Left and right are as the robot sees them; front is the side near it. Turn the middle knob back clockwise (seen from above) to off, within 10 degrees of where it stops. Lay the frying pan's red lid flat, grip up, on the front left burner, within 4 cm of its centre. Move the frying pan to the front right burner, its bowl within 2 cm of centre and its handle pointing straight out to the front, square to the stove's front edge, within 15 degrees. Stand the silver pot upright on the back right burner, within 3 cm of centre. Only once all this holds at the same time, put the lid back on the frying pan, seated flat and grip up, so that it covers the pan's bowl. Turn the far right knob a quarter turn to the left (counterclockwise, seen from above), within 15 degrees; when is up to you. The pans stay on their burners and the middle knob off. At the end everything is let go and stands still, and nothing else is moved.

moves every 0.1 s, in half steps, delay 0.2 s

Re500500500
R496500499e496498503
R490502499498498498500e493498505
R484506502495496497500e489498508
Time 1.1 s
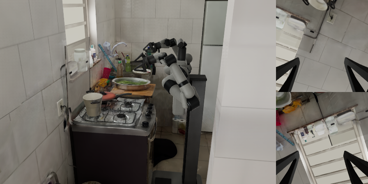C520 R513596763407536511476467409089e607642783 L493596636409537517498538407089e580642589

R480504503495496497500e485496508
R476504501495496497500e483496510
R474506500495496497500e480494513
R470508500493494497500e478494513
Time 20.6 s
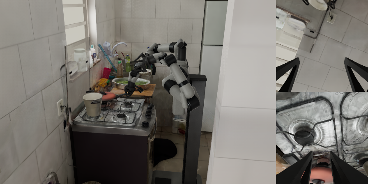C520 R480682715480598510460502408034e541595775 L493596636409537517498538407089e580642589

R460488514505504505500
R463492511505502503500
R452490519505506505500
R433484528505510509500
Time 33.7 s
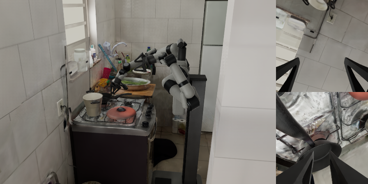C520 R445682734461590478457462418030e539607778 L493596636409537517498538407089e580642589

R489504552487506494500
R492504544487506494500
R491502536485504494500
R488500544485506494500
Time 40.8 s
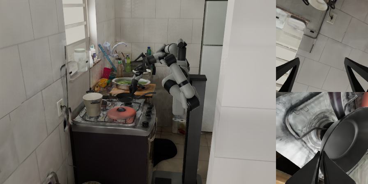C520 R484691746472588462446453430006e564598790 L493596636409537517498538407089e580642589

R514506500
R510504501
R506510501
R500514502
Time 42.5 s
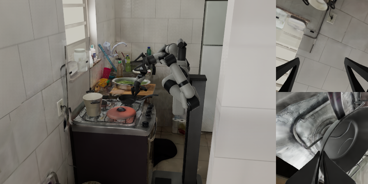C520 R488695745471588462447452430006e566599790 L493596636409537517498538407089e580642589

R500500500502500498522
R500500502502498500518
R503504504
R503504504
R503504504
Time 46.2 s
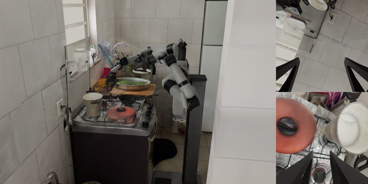C520 R443659690478588459405471488033e526606763 L493596636409537517498538407089e580642589

R484488456495506493500
R488492469497506494500
R494496485
R496498486499502496500
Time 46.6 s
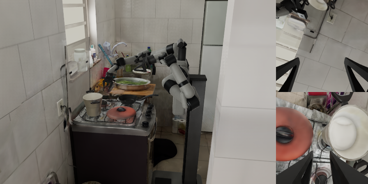C520 R438659684480589458403476496033e522607756 L493596636409537517498538407089e580642589

R494498487499504494500
R494496485499504494500
R494494485
R492494487500502498500
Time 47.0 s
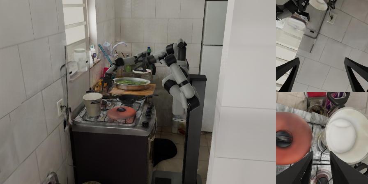C520 R436659682481589458402479499033e520607752 L493596636409537517498538407089e580642589

R492494489
R495494491500502498500
R499496494
hold
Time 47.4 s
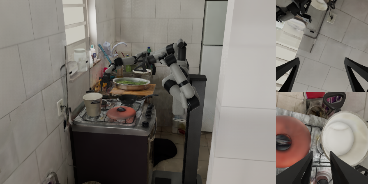C520 R435658679481588457402479501033e519607749 L493596636409537517498538407089e580642589

hold
hold
R499514494
R496528486
R494546475
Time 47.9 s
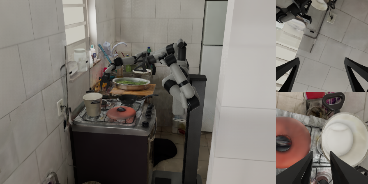C520 R434658679481589457402480501033e518607748 L493596636409537517498538407089e580642589

R492556469
R492554473
R495546477
R495532480
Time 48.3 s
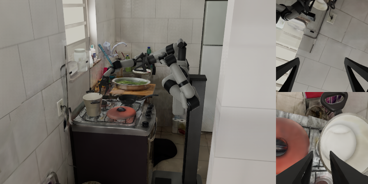C520 R432665675482589458402480501033e517610743 L493596636409537517498538407089e580642589

R496528484
R497518490500500500467
R499510494500500500467
R499504496498500502480
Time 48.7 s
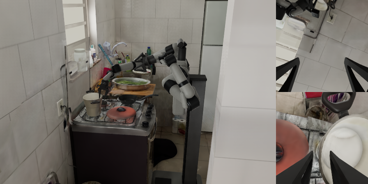C520 R432671673482589458402481501026e516613740 L493596636409537517498538407089e580642589

R500502498498500502494
R500504498498500500493
R500504498498500502493
R498488500
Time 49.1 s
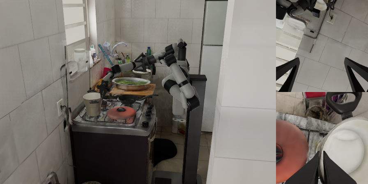C520 R431671672482589458402481501007e516613739 L493596636409537517498538407089e580642589

R496472503
R495456505
R495448507
R489436506
R484428500
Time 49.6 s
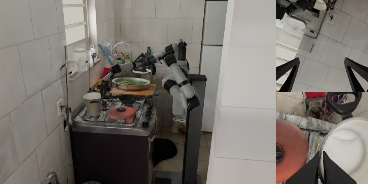C520 R432670673483589458402482502007e516613740 L493596636409537517498538407089e580642589

R483434494499498506493
R482440488497498508493
R486450484497498508493
R489454481497496508493
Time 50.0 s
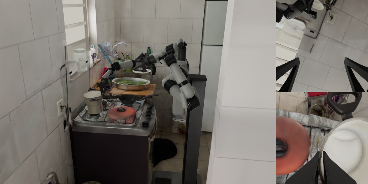C520 R432667676485590459401485503007e516611741 L493596636409537517498538407089e580642589

R489454481497496508493
R489454479497496508493
R489460481497496508493
R494474487497498505493
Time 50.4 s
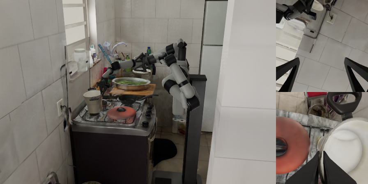C520 R431665676485590459401484503007e516610740 L493596636409537517498538407089e580642589

R499492494
hold
hold
hold
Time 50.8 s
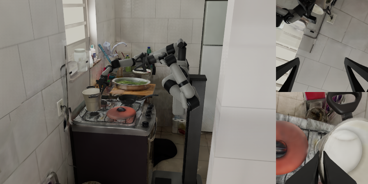C520 R430661674483589458402482501007e516608740 L493596636409537517498538407089e580642589

R499500504
R499500504
hold
hold
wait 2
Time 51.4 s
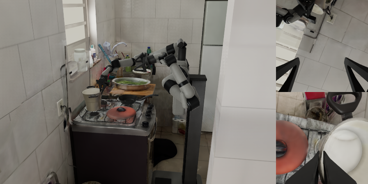C520 R430661674483589458402482502007e516608741 L493596636409537517498538407089e580642589

R503500524500498502493
R507500548
R508504574
R509510590504500499493
R511510591
R508508555
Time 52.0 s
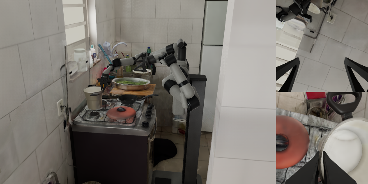C520 R432660682483588457402481500007e518608747 L493596636409537517498538407089e580642589

R511506549502496498493
R517504550500492498493
R520502570499494496493
R511508561
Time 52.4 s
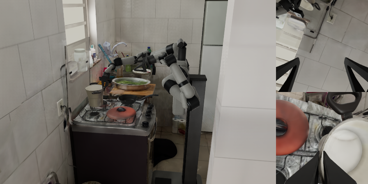C520 R433661694482589457402480499007e522608756 L493596636409537517498538407089e580642589

R510508567
R514504567500496498493
R516500572500494498493
R510500553
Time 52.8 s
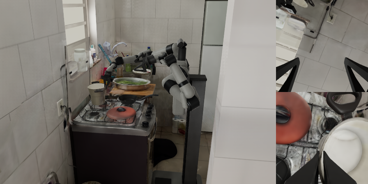C520 R435662706483589457402480498007e526607764 L493596636409537517498538407089e580642589

R510500559
R513496563500496498493
R516496572
R508498557
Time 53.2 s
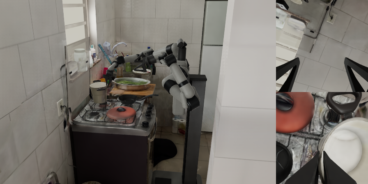C520 R437662717484589457402481496007e530607769 L493596636409537517498538407089e580642589

R509508561
R514512559500498498493
R515514563
R510512557499500496493e517510520
